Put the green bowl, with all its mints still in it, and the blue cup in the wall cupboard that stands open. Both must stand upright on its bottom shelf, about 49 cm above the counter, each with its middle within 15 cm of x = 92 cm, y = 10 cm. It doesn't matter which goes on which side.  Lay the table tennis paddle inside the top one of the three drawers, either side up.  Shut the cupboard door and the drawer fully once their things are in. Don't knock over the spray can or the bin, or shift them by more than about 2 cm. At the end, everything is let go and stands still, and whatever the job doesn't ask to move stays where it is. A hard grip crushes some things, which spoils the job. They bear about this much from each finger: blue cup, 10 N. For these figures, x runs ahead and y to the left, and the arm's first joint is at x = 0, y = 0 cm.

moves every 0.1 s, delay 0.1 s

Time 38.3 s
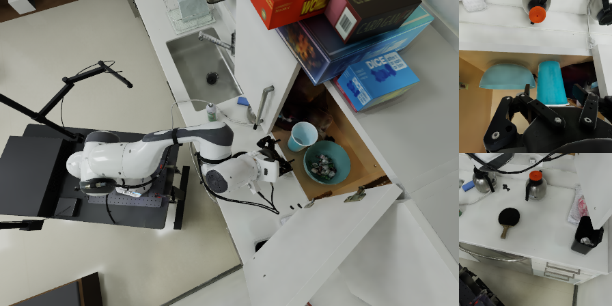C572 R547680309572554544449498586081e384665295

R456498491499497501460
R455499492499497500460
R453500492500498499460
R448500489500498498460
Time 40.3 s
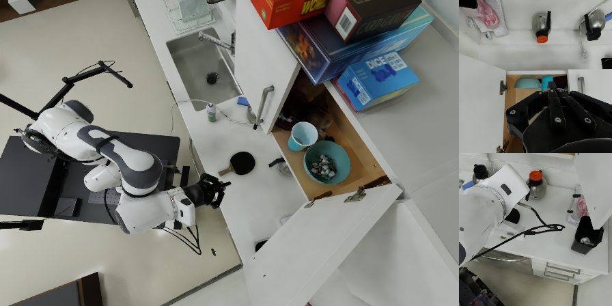C572 R493681278579549536459499591000e346661326

R480498490501495495500
R484499486501495494500
R488500482501495494500
R488501475501496494500
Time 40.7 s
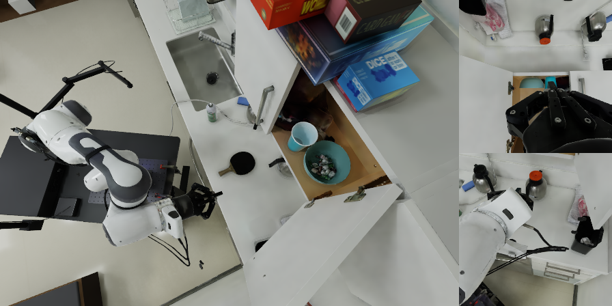C572 R486683270581547535461498592000e344661326

R493500481501496495500
R498500477501495495500
R503501474501495495500
R506503468501495494500
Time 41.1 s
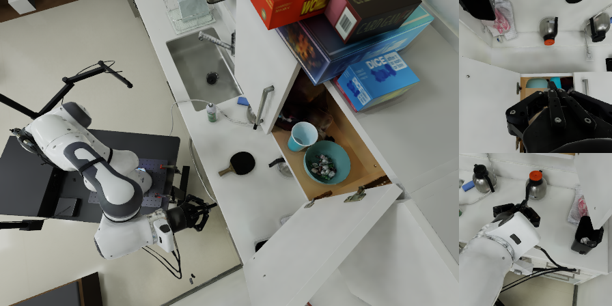C572 R481685260582545534463498593000e344660324

R508499475500495494500
R513498472500495494500
R516497470500494494500
R519497464500495494500
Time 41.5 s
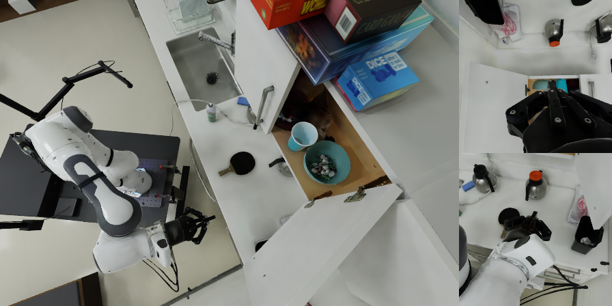C572 R480689249584544532465498594000e347659319

R518495471501494494500
R521496469501494494500
R523496467501494494500
R524497463500495494500
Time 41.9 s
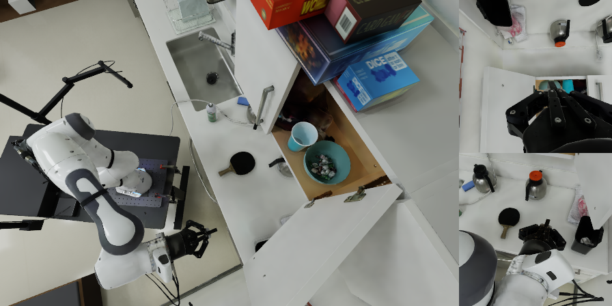C572 R482692239585543531466498594000e352658312

R522495471500494494500
R523496469500494494500
R524496467500494493500
R525497462500495493500
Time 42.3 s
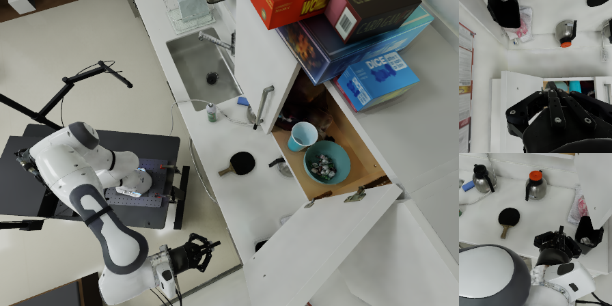C572 R485695228586542531467498594000e357658303

R522496470500495493500
R523497467500495493500
R524497466500495493500
R525497461500495493500
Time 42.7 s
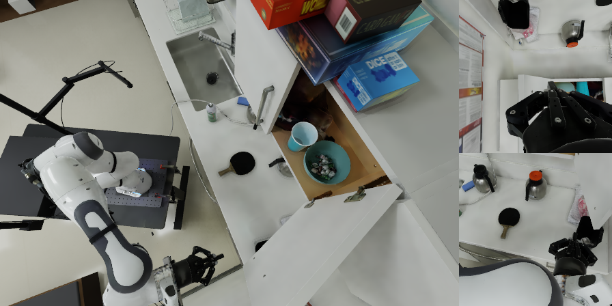C572 R488698217587540529469498595000e362659295

R523495469500494493500
R528495468500494493500
R532494468500494493500
R537494465500494493500
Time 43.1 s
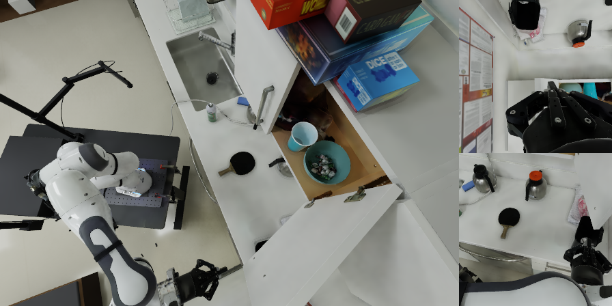C572 R492701206587539528470498595000e367661286

R532493472500494494500
R538492474500494494500
R543490476500494495500
R550489475501494495500
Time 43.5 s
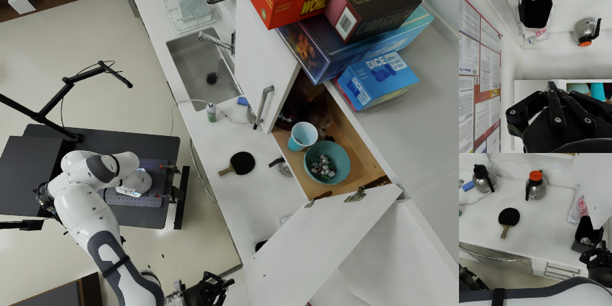C572 R498702197588538528470499595000e373665277

R545490483501494496500
R548492491501494497500e533528469
R548493498500495498500e532527476
R548493503500495498500
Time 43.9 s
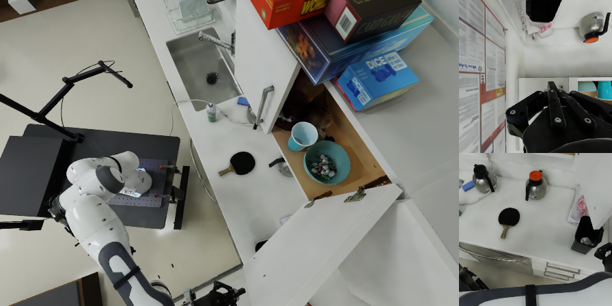C572 R507701191589536529469499595000e379671269

R542492505500495498500
R535493507499496498500
R528495508499497498500
R524495509499498498500
